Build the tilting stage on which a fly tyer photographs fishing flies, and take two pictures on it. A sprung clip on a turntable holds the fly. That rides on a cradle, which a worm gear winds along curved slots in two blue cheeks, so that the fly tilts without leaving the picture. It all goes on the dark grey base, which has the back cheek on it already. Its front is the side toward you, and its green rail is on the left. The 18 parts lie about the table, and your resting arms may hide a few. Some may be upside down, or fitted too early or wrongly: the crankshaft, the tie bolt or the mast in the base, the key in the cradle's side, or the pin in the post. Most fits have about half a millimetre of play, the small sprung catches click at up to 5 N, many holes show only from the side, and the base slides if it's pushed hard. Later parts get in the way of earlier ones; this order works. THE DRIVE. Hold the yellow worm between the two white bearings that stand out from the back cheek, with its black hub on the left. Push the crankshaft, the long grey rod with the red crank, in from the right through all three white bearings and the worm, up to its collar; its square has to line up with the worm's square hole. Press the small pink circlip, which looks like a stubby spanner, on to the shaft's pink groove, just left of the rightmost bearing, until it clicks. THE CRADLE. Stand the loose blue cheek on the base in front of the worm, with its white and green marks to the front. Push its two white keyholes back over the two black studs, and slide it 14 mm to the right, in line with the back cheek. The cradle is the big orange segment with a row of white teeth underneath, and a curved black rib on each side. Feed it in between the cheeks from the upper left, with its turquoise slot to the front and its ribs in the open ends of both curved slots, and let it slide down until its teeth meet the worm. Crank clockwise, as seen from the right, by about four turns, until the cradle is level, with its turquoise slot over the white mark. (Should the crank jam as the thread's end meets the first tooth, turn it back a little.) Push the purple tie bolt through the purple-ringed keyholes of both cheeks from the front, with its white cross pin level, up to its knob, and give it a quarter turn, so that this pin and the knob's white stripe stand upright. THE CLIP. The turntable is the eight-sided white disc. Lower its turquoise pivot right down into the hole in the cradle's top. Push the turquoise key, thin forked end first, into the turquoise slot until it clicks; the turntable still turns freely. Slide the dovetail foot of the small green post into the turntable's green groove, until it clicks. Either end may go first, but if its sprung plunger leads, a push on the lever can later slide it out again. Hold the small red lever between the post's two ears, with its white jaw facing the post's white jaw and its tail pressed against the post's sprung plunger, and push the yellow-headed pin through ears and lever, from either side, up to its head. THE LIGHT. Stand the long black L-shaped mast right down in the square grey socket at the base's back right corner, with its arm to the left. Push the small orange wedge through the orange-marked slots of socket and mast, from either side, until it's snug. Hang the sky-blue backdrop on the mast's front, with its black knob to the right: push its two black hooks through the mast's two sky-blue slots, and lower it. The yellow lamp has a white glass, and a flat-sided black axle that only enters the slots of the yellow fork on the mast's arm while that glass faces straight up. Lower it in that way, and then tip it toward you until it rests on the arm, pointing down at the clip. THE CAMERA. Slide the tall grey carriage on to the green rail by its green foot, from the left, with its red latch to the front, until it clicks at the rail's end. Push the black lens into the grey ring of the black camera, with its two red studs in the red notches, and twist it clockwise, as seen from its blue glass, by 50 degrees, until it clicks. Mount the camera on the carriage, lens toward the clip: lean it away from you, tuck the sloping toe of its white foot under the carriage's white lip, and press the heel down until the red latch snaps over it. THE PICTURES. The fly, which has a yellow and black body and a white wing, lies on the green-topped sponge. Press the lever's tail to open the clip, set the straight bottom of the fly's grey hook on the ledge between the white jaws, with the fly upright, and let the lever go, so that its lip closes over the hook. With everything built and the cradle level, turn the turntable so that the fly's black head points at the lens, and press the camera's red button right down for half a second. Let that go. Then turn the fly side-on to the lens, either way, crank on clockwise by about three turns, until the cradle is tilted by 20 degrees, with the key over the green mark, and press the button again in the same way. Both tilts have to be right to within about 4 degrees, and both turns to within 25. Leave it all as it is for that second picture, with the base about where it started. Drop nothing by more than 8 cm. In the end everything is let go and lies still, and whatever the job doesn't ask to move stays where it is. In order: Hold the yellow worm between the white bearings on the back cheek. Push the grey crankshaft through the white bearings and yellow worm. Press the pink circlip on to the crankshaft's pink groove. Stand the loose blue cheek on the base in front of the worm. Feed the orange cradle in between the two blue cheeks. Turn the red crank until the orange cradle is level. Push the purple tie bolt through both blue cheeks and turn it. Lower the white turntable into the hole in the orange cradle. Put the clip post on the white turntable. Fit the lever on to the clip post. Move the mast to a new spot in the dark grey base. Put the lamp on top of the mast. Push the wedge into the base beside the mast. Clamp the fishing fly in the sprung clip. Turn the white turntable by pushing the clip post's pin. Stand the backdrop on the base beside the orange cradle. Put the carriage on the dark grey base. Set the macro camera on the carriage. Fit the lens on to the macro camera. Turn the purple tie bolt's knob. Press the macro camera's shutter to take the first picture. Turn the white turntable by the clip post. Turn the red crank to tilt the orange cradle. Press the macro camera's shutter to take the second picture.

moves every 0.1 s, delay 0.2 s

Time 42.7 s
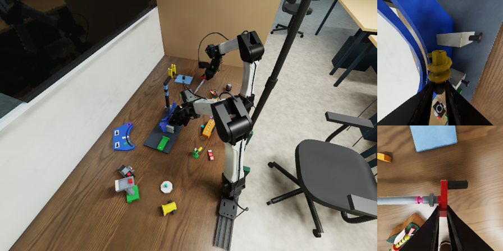C551 R533682498481597517545493589014 L477673396433572520564569467021

R473509471497497499490
R472508472497497499490
R473509474497498499490
R479509475498499499490
R485509478
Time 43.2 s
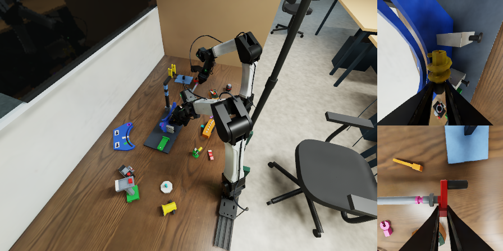C551 R520682486479597513537495593014 L477673396433572520564569467021

R489509481498501499490
R495509485
R498509486
R499509486
R499508486
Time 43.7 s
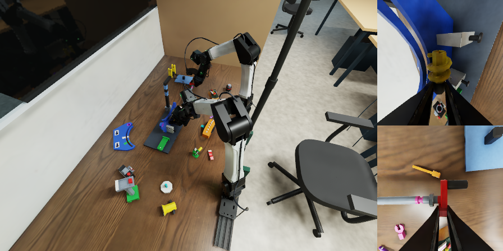C551 R514682480479597512537497593014 L477673396433572520564569467021

R499507488
R500506489
R500506488
R500506488
R501506491
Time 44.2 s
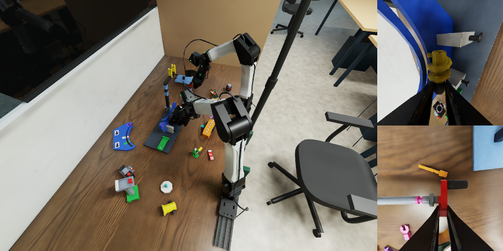C551 R513683476479597511537497593014 L477673396433572520564569467021

R502506494
R503506496
R503507496
R503505497
R502503498
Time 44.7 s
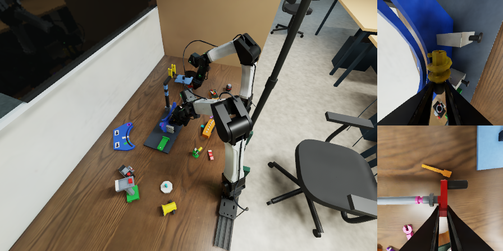C551 R513683474479597511537497593014 L477673396433572520564569467021

hold
hold
hold
hold
L500503501
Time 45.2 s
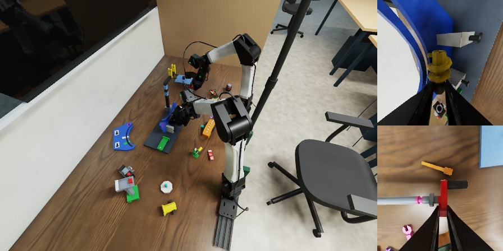C551 R513684474480597511537497593014 L477673396433572520564569467021

L500506501499499501490
L500508501
L500510500
L500511500
L500513499
L501513498
L501512497
L502511496
L502510496
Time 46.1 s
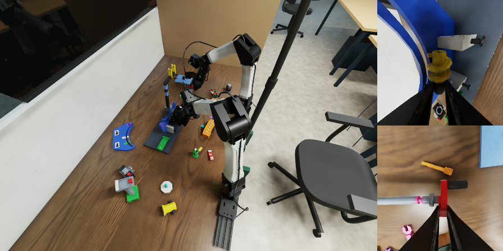C551 R513684474480597511537497593014 L477674397433571521564570468021

L502510496
L502510496
L502510496
L501508495
L501506496
L501502499
hold
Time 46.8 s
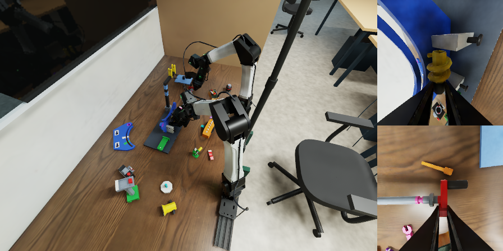C551 R513684474480597511537497593014 L477676396433571519564569467021

hold
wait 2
L500502499
L500503499
L501504499499499499490
L501504498
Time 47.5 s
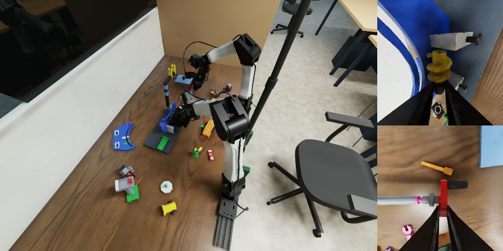C551 R513684474480597511537497593014 L477676396432571519564570467021

L501504499
L501504499
L501504499
L501504499
L501504499
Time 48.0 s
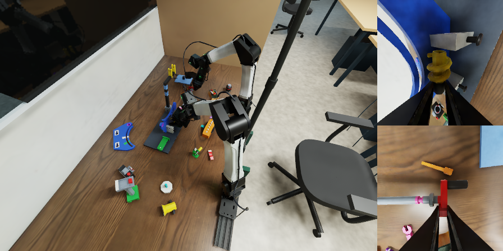C551 R513684474480597511537497593014 L477676396432571518564570468021

L501504499
L501504499
L501504499
L501503500
L501503500
L500503500
L501503500
L501503499
L500503499
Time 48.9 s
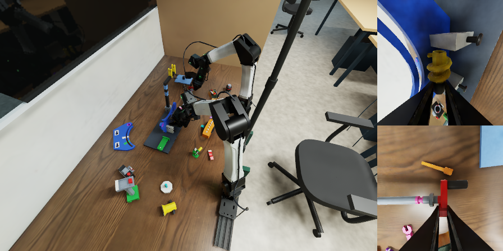C551 R513684474480597511537497593014 L477676396432571518564570468021

L500503499
L501502501501500498490
L501502502503501498490
L501502504505501497490
L503503505505501496490
L503505505506502495490
L503506504507502495490
L502505502507501496490
L500499503508501498490
L500498503507501498490
L498496503506501500490
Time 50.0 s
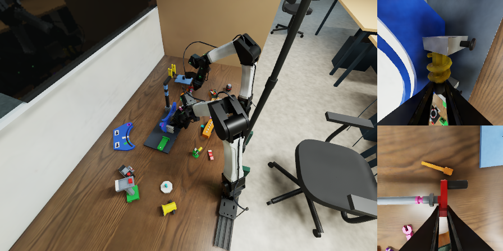C551 R513684474480597511537497593014 L478680396436574521568567471021

L495492504506500501490
L495491504506500502490
L494491504505500502490
L494492504505500503490
L494490504505500503490
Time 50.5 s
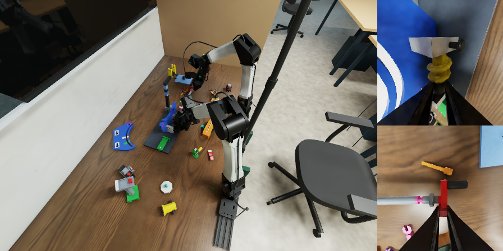C551 R513684474480597511537497593014 L479684396438575522569566471021

L494490504505500503490
L494490503505500502490
L495490503505500502490
L495490503505500502490
L495490503505500502490
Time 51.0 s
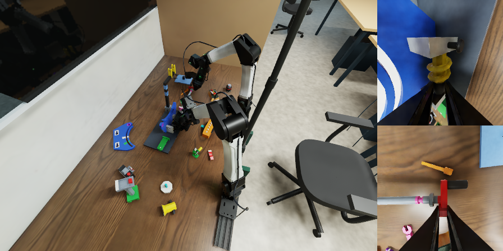C551 R513684474480597511537497593014 L479684396438575523569566471021

L495490503505500502490
L495490503505500502490
L495490503505500502490
L495490503505500502490
L495490503505500502490
L495490503505500502490
L495490503505500502490
L496491502504499501490
L496493502503499501490
L496494502
L497496501502499501490
L497496500
L497496500
L496495500
L495494500
L494492501503499501490
L493491501504498502490
L492489501504498502490
L492488502504498502490
L492488502504498502490
L492488502504498502490
L492488502505498502490
L492488502504498502490
L492488502504498502490
L492488502504498502490
L492488502504498502490
L493489502504498502490
L493489502504498502490
L493489502504499502490
L493489502504499502490
L493489501504498502490
L496490501503499502490
L503494499
L503494499498501502490
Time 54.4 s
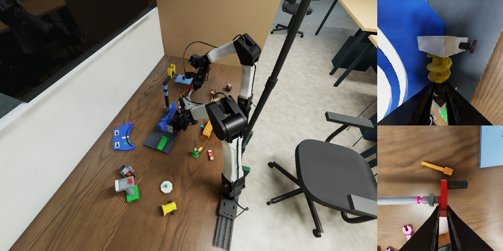C551 R513684474480597511537497593014 L477683396437573526569568476021

L503496499497501501490
L503499499497501501490
L502499500497501502490
hold
hold
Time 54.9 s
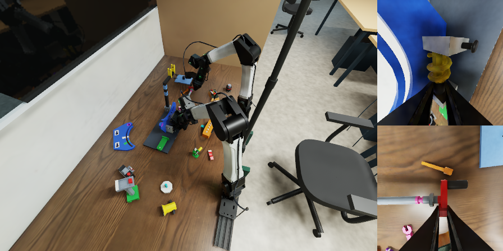C551 R513684474480597511537497593014 L477681396437573526569568476021

hold
hold
hold
hold
L501499501
